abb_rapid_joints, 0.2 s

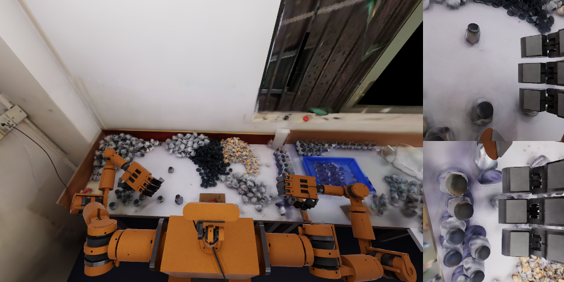R joints 109 -19 -90 -87 -27 -87 94, 302 -455 122, 3 -18 -98, -87 -50 6, 20, tips -136 -57 126, -120 -83 122, -96 -108 119, -75 -133 107. L joints -126 -48 -79 66 -125 -133 -68, 364 413 106, 41 8 -91, 21 -98 1, 52, tips -136 58 129, -146 118 130, -121 144 127, -96 168 116. Camera -122 -3 1133, 65 1 -76, 3 -100 1
T_ROB_R: MoveAbsJ [108.7,-19.4,-89.6,-86.7,-26.7,-86.8,94.4], vmax, fine, tool0;
T_ROB_R: g_MoveTo 19.9;
T_ROB_R: Set_thumb [-136.2,-57.1,126.3];
T_ROB_R: Set_index [-120.0,-82.6,121.7];
T_ROB_R: Set_middle [-95.6,-107.7,119.0];
T_ROB_R: Set_ring [-74.6,-133.1,106.7];
T_ROB_L: MoveAbsJ [-126.5,-48.0,-79.2,65.6,-124.6,-132.9,-68.2], vmax, fine, tool0;
T_ROB_L: g_MoveTo 51.8;
T_ROB_L: Set_thumb [-136.0,58.4,129.1];
T_ROB_L: Set_index [-145.6,117.8,129.6];
T_ROB_L: Set_middle [-121.1,144.3,127.3];
T_ROB_L: Set_ring [-95.8,168.3,115.7];

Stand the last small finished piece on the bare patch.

T_ROB_R: MoveAbsJ [107.2,-18.8,-88.7,-87.7,-26.2,-87.0,91.7], vmax, fine, tool0;
T_ROB_R: g_MoveTo 19.3;
T_ROB_R: Set_thumb [-136.1,-56.3,127.1];
T_ROB_R: Set_ring [-74.9,-133.4,106.8];
T_ROB_L: MoveAbsJ [-127.5,-48.7,-78.1,62.4,-122.3,-133.6,-65.3], vmax, fine, tool0;
T_ROB_L: g_MoveTo 50.6;
T_ROB_L: Set_thumb [-135.8,58.4,129.2];
T_ROB_L: Set_index [-144.9,117.1,129.5];
T_ROB_L: Set_middle [-120.8,144.0,127.3];
T_ROB_L: Set_ring [-95.3,167.7,115.8];
